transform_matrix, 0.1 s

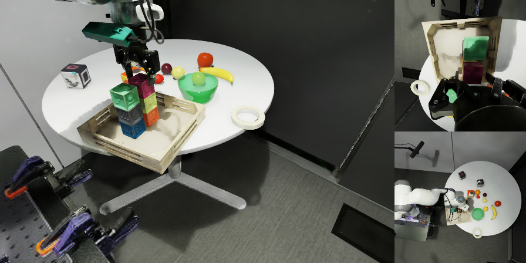R 539 93 157, 0 1 -100, -19 98 1, 82. Camera 190 -440 483, 57 50 -65, 65 -76 -1
matrix: -0.983 -0.185 -0.005 0.539 -0.185 0.983 0.006 0.093 0.004 0.006 -1.000 0.157; gripper: 0.082

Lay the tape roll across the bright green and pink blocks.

matrix: -0.967 -0.254 0.001 0.548 -0.254 0.967 0.004 0.077 -0.002 0.004 -1.000 0.197; gripper: 0.083
